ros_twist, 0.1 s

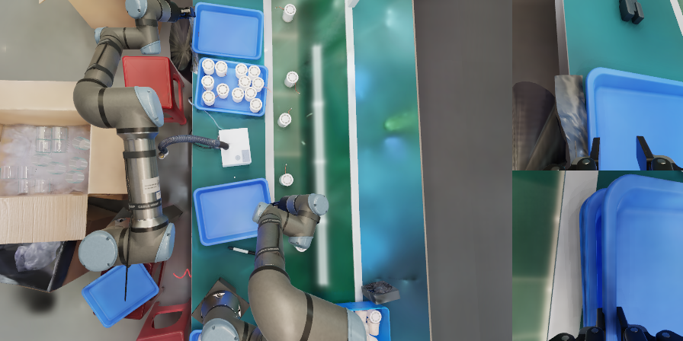R 439 -155 85, -30 27 -91, -67 62 40, 13. L 884 662 99, 66 -12 -74, 44 -74 52, 35. Camera 377 51 1242, 12 -5 -99, 62 -78 12

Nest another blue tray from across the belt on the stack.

right_twist: {linear: {x: -0.002, y: -0.001, z: -0.022}, angular: {x: 0.00, y: 0.00, z: 0.00}}
right_gripper: {position: 0.000}
left_twist: {linear: {x: 0.000, y: 0.000, z: 0.000}, angular: {x: 0.00, y: 0.00, z: 0.00}}
left_gripper: {position: 0.035}
